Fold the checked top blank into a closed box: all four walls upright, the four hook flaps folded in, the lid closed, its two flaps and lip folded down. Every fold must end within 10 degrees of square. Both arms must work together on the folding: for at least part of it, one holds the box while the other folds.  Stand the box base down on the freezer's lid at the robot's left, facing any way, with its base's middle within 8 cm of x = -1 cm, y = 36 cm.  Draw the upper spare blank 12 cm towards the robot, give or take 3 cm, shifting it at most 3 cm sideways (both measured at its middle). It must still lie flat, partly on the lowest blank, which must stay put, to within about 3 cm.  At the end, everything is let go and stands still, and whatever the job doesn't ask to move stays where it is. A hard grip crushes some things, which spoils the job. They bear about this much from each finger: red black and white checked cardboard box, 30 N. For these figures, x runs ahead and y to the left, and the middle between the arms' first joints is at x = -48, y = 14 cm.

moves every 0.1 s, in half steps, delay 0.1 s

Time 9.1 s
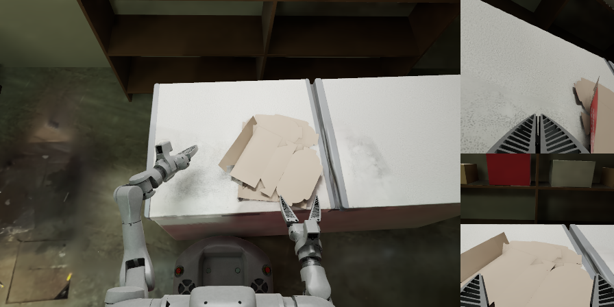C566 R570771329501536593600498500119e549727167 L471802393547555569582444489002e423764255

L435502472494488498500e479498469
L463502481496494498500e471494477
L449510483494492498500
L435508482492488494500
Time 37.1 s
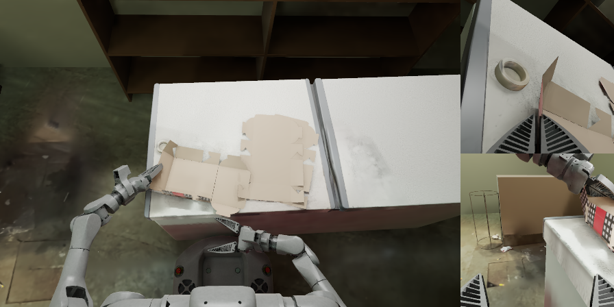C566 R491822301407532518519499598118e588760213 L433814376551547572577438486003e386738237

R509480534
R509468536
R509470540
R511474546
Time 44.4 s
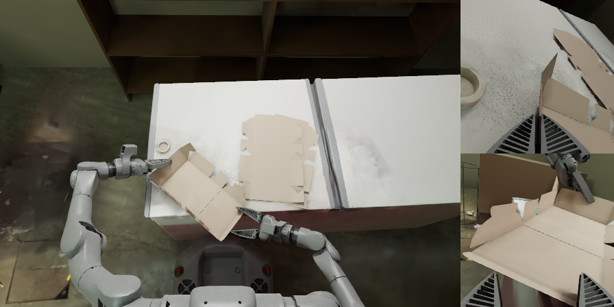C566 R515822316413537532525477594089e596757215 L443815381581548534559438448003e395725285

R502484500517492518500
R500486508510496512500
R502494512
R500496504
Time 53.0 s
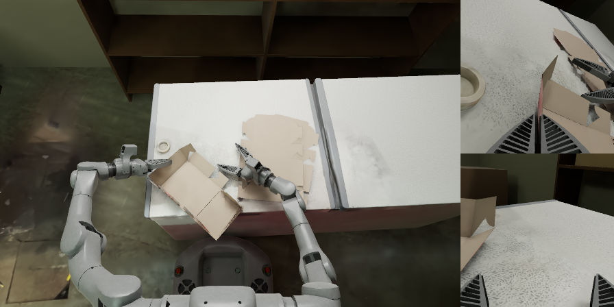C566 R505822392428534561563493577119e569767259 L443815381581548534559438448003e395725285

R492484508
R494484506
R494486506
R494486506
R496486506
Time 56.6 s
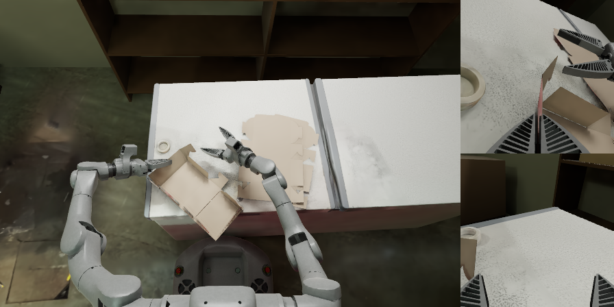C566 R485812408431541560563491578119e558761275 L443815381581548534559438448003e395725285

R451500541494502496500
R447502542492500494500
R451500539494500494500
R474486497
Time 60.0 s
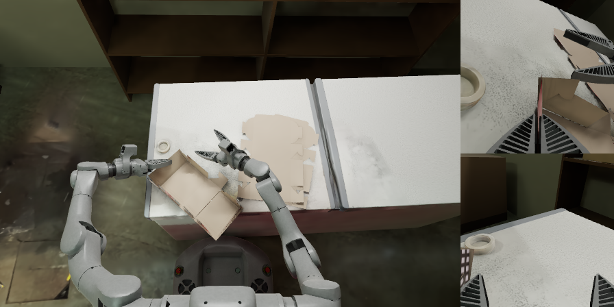C566 R482808401433543560563492577119e558765267 L443815381581548534559438448003e395725285

R539500477504498504500
R539498479506498504500
R551492472508498508500
R563500466506500508500
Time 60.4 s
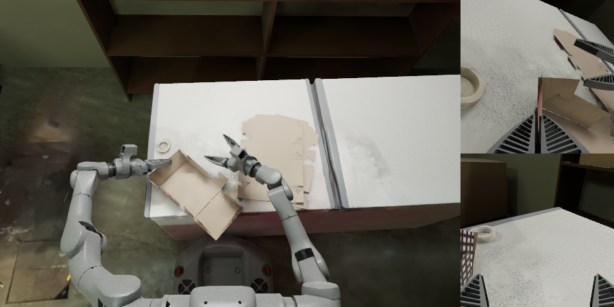C566 R493809396431540561563492577119e565767261 L443815381581548534559438448003e395725285

R537500475504500504500
R537500475506498504500
R551498472508498506500
R563508468506500506500
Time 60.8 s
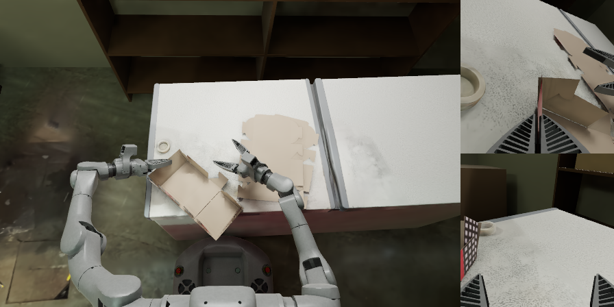C566 R503810390430536562564492577119e570768254 L443815381581548534559438448003e395725285

R537504477504498504500
R516526484
R508546488
R506560484504500504500
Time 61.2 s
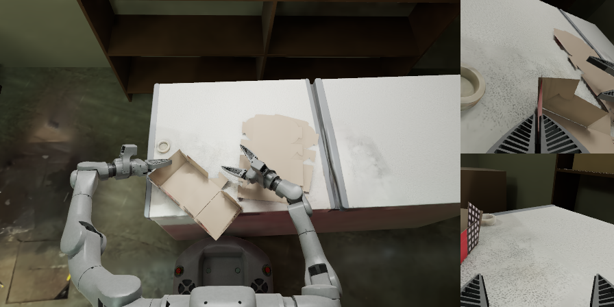C566 R510816386429534562564492577119e573768250 L443815381581548534559438448003e395725285

R491526480
R479492481
R473470479
R477466475
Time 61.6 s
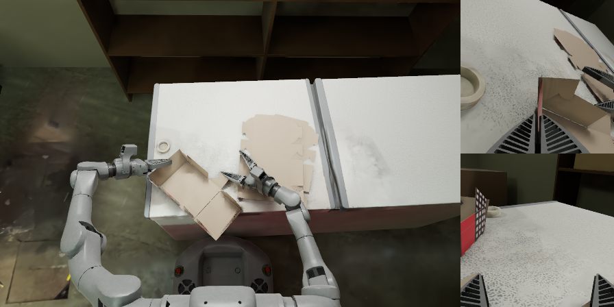C566 R509821382429532563564492577119e571769247 L443815381581548534559438448003e395725285

R477472471
R477476469
R477486467
R479496469
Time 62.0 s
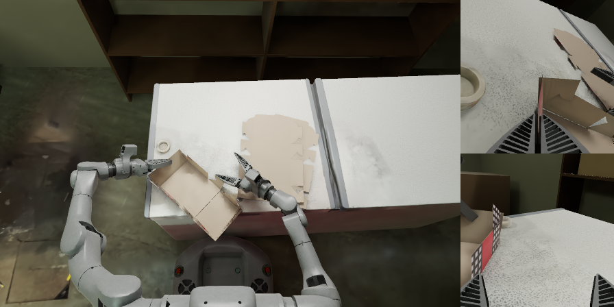C566 R503815376429531563564492577119e572769241 L443815381581548534559438448003e395725285

R485502480
R494502492
hold
R512480516
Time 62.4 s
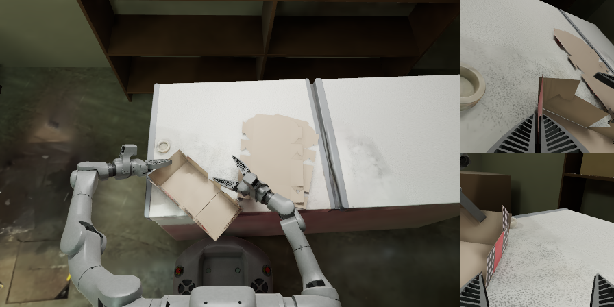C566 R501815373429532563564492577119e571769237 L443815381581548534559438448003e395725285

R525460529
R521464525
R506482512
R502494506
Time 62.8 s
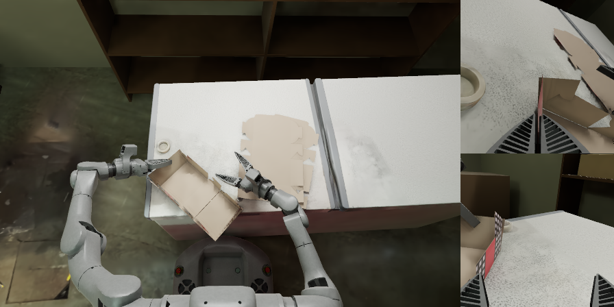C566 R504811376429532563564492577119e573769239 L443815381581548534559438448003e395725285

R502494506
R502494504
R502496502
R502496502
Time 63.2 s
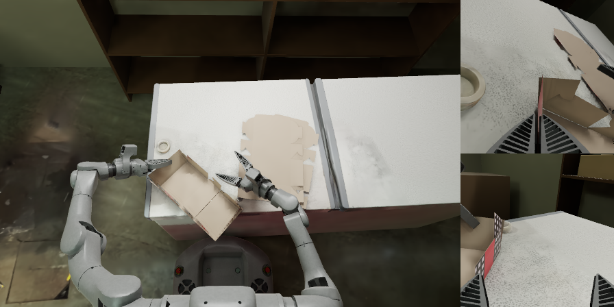C566 R504810376429532562564492577119e573769239 L443815381581548534559438448003e395725285

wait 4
R508472492496500496460
R518446483490502492460
R517452479490502492471
R483476464490500494495
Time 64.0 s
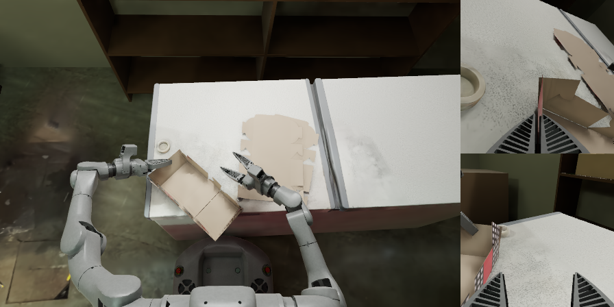C566 R506802376430536562564493576074e575769238 L443815381581548534559438448003e395725285

R455492453490500494500
R449498451490502492500
R449500455490502494500
R445500454490502494500
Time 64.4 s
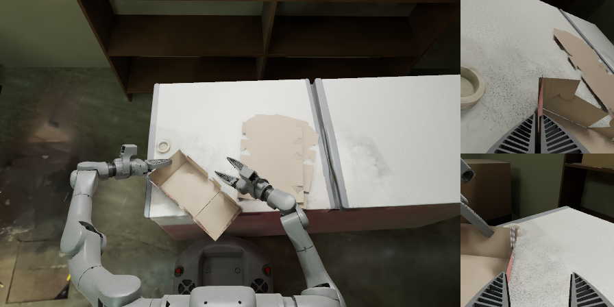C566 R499799367432543560564495576070e575769235 L443815381581548534559438448003e395725285

R447502458492502494500
R447500458492504494500
R447500458490504494500 Le498488504
R447498458490502496500 Le498488506
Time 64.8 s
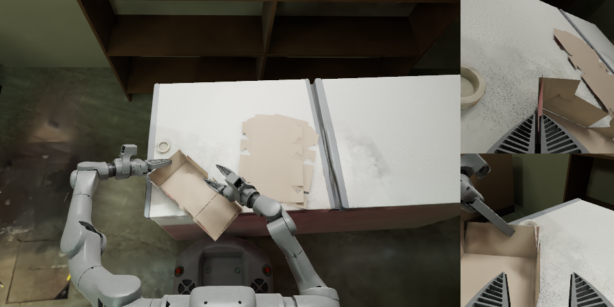C566 R485799357435551557565498576070e569769233 L445815380581548533558437449003e395724285

R449498463492502494500 L490496506
R447502462494502494500
R449500465494502494500 L502504498
R463528475494502496500
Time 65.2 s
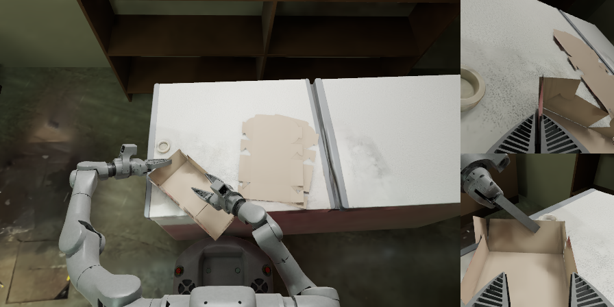C566 R476799349438556555566499576070e564770232 L443814381581548534559438448003e394723285

R476550485
R480556487498502498500
R484556490
R492562500
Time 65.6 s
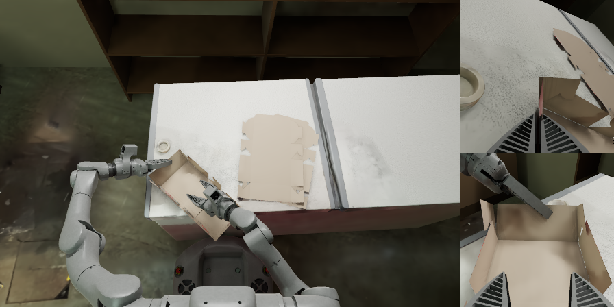C566 R471809346440559554566500575070e561770229 L444815381581548534559438448003e395723286

R496566500
R498550500
R496534500
R496514500 L500484498502500504500e482482487
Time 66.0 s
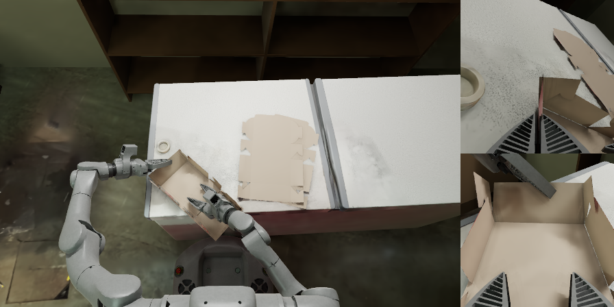C566 R471821346440559553566500575070e560769227 L444815381581548534559438448003e394723285

R496502500 L502466496506502506500e467474473
R496496502 L504444490508504510500
R496496502 L511440482508502510500
R496496502 L513448474506502510500
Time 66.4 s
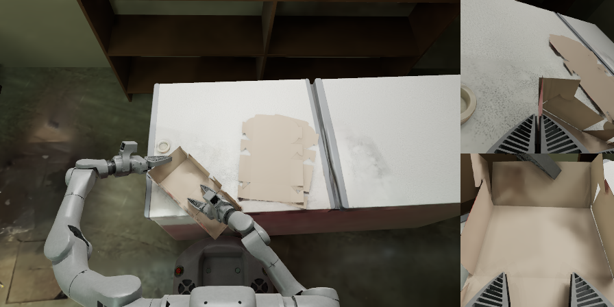C566 R471823346440559554566500575070e560769227 L445805381579550537561443445003e388718279

R496496500 L517456465504502512500
L525452461506500512500
L525458461506502510500
L529468455504502510500e480472449
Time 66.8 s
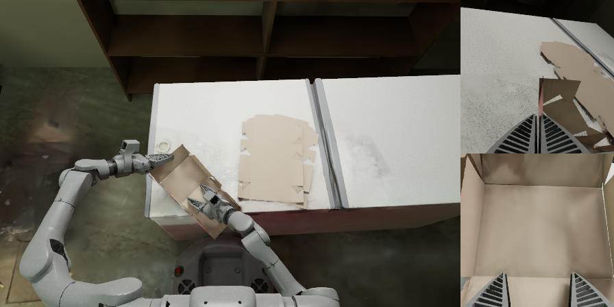C566 R470822346440559554567500575070e560769226 L450792376575553540566452441003e380709266

L537460457506502512500e482470448
L531490455502502508500
L523502461500502506500
L521494471
